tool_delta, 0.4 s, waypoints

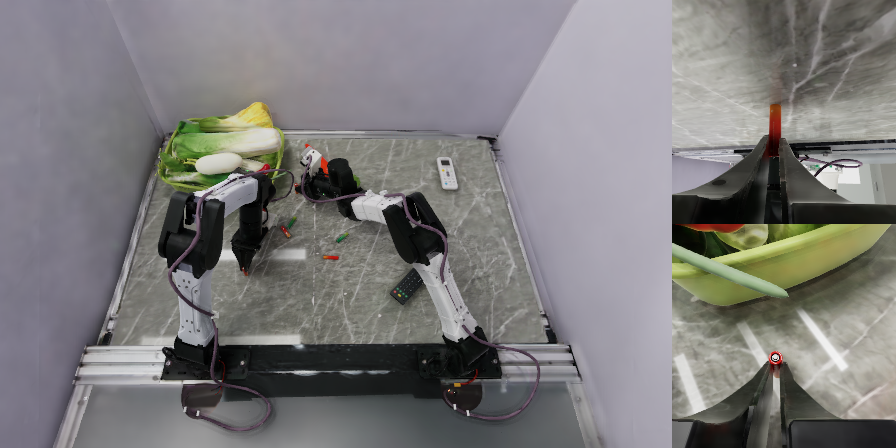R -94 914 696, -83 27 48, 51 2 86, 9. L -221 915 430, -11 94 -34, 96 1 -27, 9. Camera 953, 2 85 52, 100 -2 0

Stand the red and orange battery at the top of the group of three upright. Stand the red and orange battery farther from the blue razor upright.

R507494508501503498491 L499501500500499500491
